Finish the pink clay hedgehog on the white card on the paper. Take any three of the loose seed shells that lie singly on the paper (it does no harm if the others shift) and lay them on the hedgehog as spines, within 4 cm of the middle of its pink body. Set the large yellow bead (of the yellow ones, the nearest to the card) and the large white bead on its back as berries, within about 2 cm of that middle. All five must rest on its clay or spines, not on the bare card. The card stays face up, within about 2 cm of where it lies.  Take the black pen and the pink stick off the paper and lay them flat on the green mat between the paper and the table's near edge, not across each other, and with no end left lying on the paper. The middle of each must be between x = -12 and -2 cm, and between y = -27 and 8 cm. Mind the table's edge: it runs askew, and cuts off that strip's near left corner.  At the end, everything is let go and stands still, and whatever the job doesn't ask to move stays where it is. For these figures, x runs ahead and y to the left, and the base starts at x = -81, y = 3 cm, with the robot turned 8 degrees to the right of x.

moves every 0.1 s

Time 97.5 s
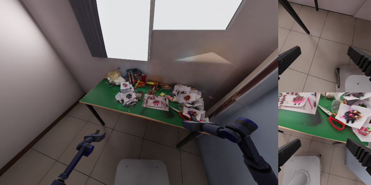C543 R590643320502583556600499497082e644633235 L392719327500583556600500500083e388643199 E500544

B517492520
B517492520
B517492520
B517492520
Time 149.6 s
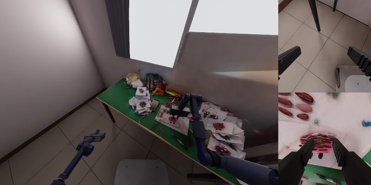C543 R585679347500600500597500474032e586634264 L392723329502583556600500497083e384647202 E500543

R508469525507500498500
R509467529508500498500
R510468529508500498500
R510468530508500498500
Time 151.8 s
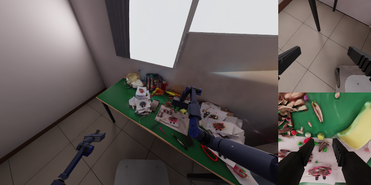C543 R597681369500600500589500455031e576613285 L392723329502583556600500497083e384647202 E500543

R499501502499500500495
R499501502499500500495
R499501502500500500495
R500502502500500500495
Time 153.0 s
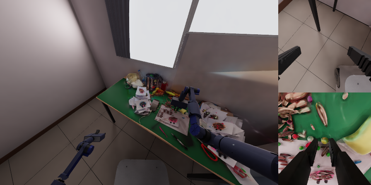C543 R596684371500600499590500455019e577611287 L392723329502583556600500497083e384647202 E500543

R500503500
R501503500
R500503500
R500503500
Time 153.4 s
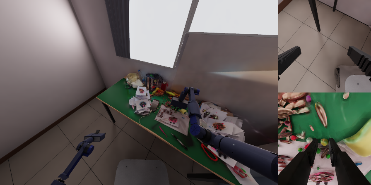C543 R596685371500600499590499455019e577611287 L392723329502583556600500497083e384647202 E500543

R500503500
R500503500
hold
hold
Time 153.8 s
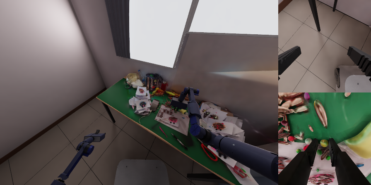C543 R597686371500600499590499455019e577612287 L392723329502583556600500497083e384647202 E500543

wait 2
R500500500500500500495
R500500500500500500495
R500500500500500500495
R500500501500500500495
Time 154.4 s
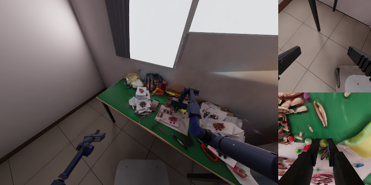C543 R597686371500600499589499455013e577612287 L392723329502583556600500497083e384647202 E500543

R500500500500500500495
R500500500500500500495
R500500500500500500495
R500500500500500500495
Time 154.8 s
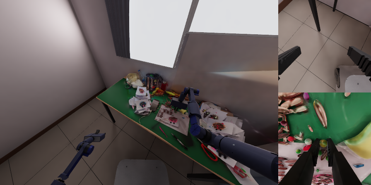C543 R597686371500600499589499455012e577612287 L392723329502583556600500497083e384647202 E500543

R500491500500500500507
R500482500
R495472490500496500500
R490466479501492500500
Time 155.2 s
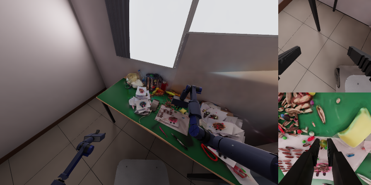C543 R596677369500600500591500458012e575612286 L392723329502583556600500497083e384647202 E500543

R492481485500495500500
R497497495
hold
hold
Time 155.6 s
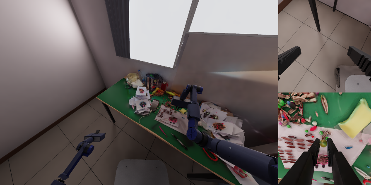C543 R594674366500600499592500461012e573615282 L392723329502583556600500497083e384647202 E500543

hold
R500501495e502508494
R499506482501499499500e509526479
R491512464502496498500e518543461
R479517448501491499500e523550449
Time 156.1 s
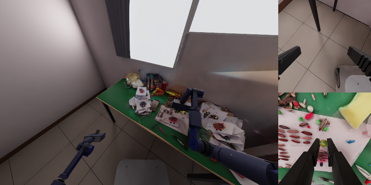C543 R591677356501600501594499465012e576625273 L392723329502583556600500497083e384647202 E500543

R471516443499488501500e523542450
R477512457498491501500e516526466
R490505481499496500500e507510486
R498501496
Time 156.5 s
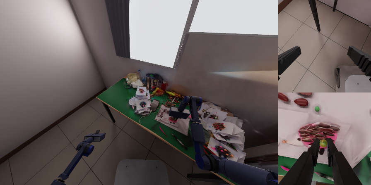C543 R583681342500600499597499474012e582636260 L392723329502583556600500497083e384647202 E500543

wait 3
R501501501
R501502502
R501502501
R500502501
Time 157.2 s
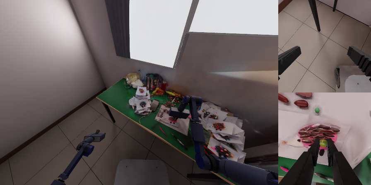C543 R583682342501600499597499475012e582636260 L392723329502583556600500497083e384647202 E500543

R500503501
R500503500
R500503500
R500503500
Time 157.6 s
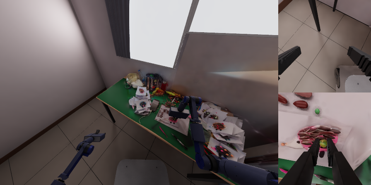C543 R583682343501600500597499475012e582636260 L392723329502583556600500497083e384647202 E500543

R500503500
hold
hold
hold
hold
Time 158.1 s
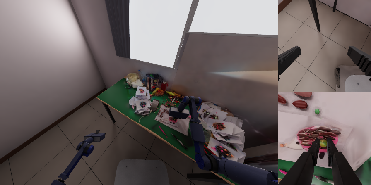C543 R583683343501600500597499475012e582636260 L392723329502583556600500497083e384647202 E500543

R500500500500500501514
R500500500500500501509
hold
hold
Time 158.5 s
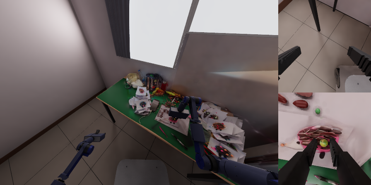C543 R583683343500600500597500475022e582636260 L392723329502583556600500497083e384647202 E500543

hold
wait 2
R500491500
R500482500
R503473512500492500500
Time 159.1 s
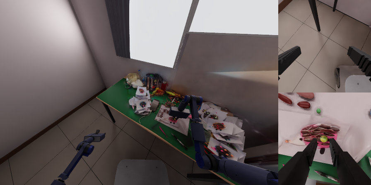C543 R583680342500600499597500475022e582636260 L392723329502583556600500497083e384647202 E500543

R506466524500484500500
R505478517500490500500
R502494505
hold
